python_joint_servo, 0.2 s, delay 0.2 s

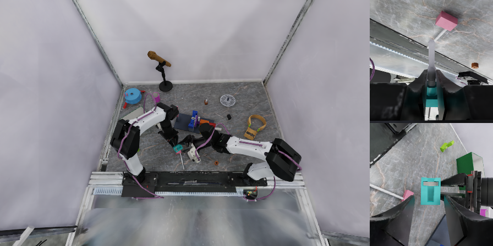R joints 55 78 39 8 -43 -68, 138 59 157, -21 90 -38, 63 42 65, 48. L joints -32 101 73 -77 15 -70, 167 106 112, -35 -10 -93, 61 -78 -14, 12. Camera -173 0 971, 50 5 -87, 1 -100 -5
right.servo_j([0.958, 1.370, 0.688, 0.134, -0.745, -1.179])
right.gripper.move(0.048)
left.servo_j([-0.564, 1.756, 1.277, -1.339, 0.270, -1.220])
left.gripper.move(0.012)

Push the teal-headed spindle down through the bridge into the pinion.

right.servo_j([0.993, 1.443, 0.701, 0.219, -0.679, -1.114])
left.servo_j([-0.564, 1.756, 1.277, -1.337, 0.270, -1.220])
left.gripper.move(0.000)
